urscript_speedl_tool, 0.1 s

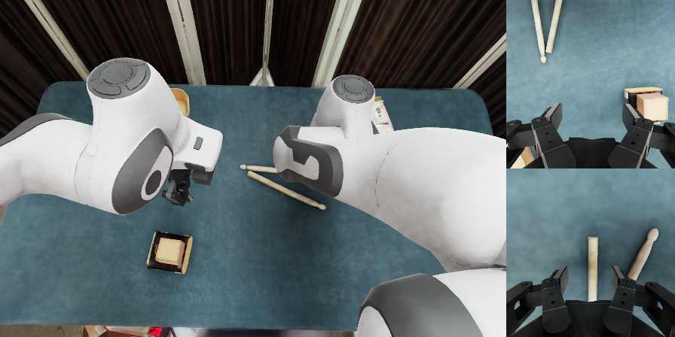R 165 759 316, -2 100 0, -11 0 -99, 51. L -121 611 216, 8 100 -2, -23 0 -97, 70. Camera 837, 1 93 37, 100 -1 0

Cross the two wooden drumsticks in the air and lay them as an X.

speedl(in_tool([-0.007, 0.006, 0.045, 0.00, 0.00, 0.00]), a=5) # right
rq_move(104) # right
speedl(in_tool([0.000, 0.000, 0.000, 0.00, 0.00, 0.00]), a=5) # left
rq_move(44) # left
